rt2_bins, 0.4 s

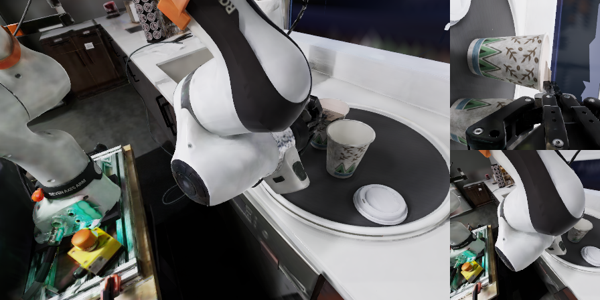R 564 -222 149, 91 32 -28, 26 9 96, 3. Camera 253 -518 447, 21 72 -67, 90 -41 -15

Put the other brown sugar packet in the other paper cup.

0 132 130 150 113 165 131 255
